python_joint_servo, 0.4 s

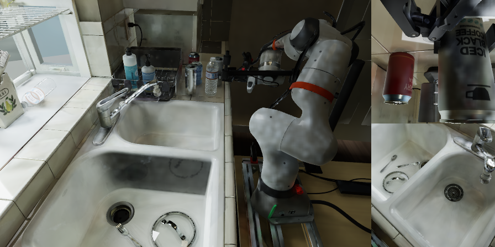R joints 52 -42 -139 -107 75 116 41, 213 -657 68, 98 -20 -8, 20 98 0, 57. Camera 247 604 657, 9 -80 -60, -99 -11 0
arm.servo_j([0.905, -0.726, -2.418, -1.869, 1.317, 2.033, 0.715])
arm.gripper.move(0.057)

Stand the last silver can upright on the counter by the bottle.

arm.servo_j([0.900, -0.719, -2.418, -1.875, 1.317, 2.028, 0.715])
arm.gripper.move(0.070)
